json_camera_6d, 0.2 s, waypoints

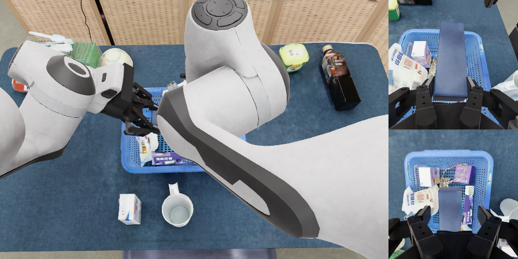R 28 -43 656, -1 31 95, 4 95 -31, 71. L -94 -26 725, 69 32 65, 3 89 -46, 47. Camera 846, 0 -43 -90
{"right": {"position": [0.028, -0.043, 0.656], "rotation": [0.999, -0.034, 0.018, 0.038, 0.949, -0.314], "gripper": 0.071}, "left": {"position": [-0.094, -0.026, 0.725], "rotation": [0.723, -0.335, -0.604, 0.025, 0.887, -0.462], "gripper": 0.047}}

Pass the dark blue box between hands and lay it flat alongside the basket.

{"right": {"position": [0.028, -0.043, 0.657], "rotation": [1.000, -0.026, 0.016, 0.030, 0.950, -0.309], "gripper": 0.072}, "left": {"position": [-0.092, -0.024, 0.726], "rotation": [0.724, -0.327, -0.607, 0.023, 0.891, -0.453], "gripper": 0.007}}
